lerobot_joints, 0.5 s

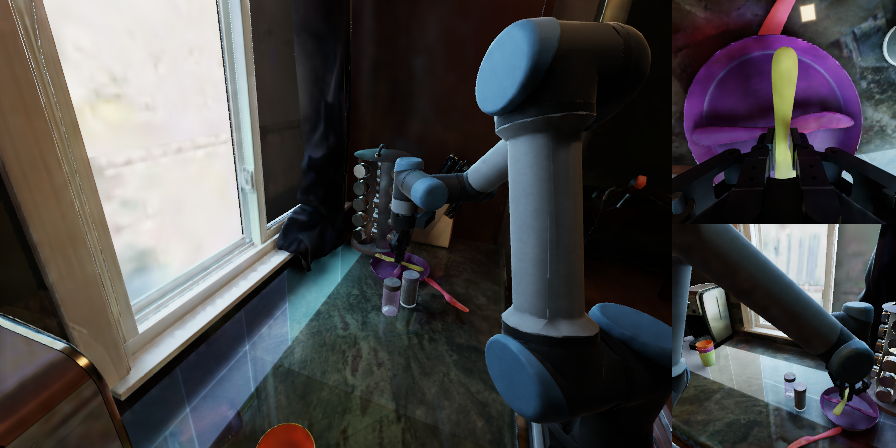R joints -232 -69 111 -133 -90 136, 438 -348 58, 0 -1 -100, 14 99 -1, 13. Camera 240 528 551, 39 -83 -40, -90 -43 1
{"j1.pos": -232.3, "j2.pos": -68.9, "j3.pos": 111.5, "j4.pos": -132.7, "j5.pos": -90.2, "j6.pos": 135.9, "grip.pos": 16}

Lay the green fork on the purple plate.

{"j1.pos": -232.3, "j2.pos": -68.5, "j3.pos": 111.6, "j4.pos": -133.1, "j5.pos": -90.2, "j6.pos": 136.0, "grip.pos": 33}
